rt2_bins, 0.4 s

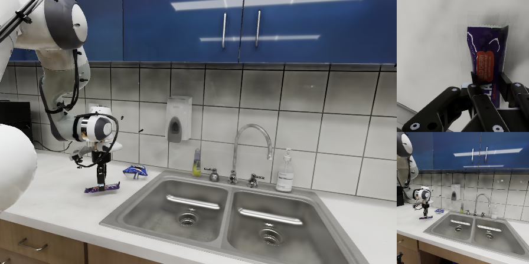R 564 241 39, -1 0 -100, 80 60 0, 29. Camera -95 -349 433, 95 25 -16, 26 -96 5

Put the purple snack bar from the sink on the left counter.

0 127 129 120 129 127 128 89
